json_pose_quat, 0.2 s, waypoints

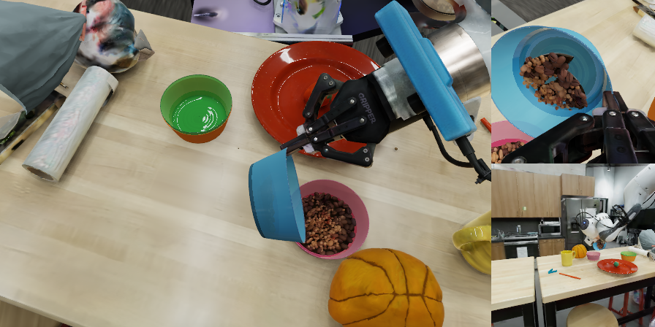R 556 -110 145, 25 -85 -47, -90 -38 21, 2. Camera 779 -169 540, -45 0 -89, 0 100 0
{"arm": {"position": [0.556, -0.110, 0.145], "rotation": [0.356, 0.742, -0.430, 0.372], "gripper": 0.002}}

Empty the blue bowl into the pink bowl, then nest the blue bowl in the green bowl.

{"arm": {"position": [0.562, -0.100, 0.136], "rotation": [0.395, 0.724, -0.405, 0.395], "gripper": 0.000}}
